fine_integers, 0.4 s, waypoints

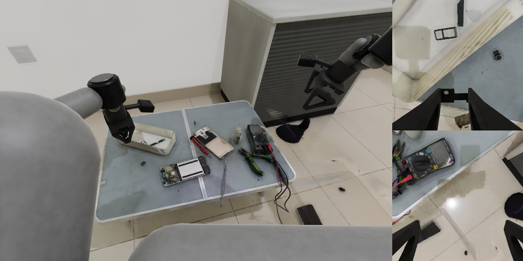R 561 -283 176, 15 35 -92, 92 -39 1, 89. L 478 292 79, -1 -2 -100, -85 -52 2, 29. Base. Camera 63 60 543, 69 1 -72, 1 -100 0
56107,-28293,17613,-24102,-15960,-4830,8901,47819,29223,7879,27193,-15222,63,2907,0,0,0

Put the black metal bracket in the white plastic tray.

56133,-28300,17642,-24103,-15956,-4843,8903,52894,27257,6773,29255,-11442,111,0,-4,-1,-3
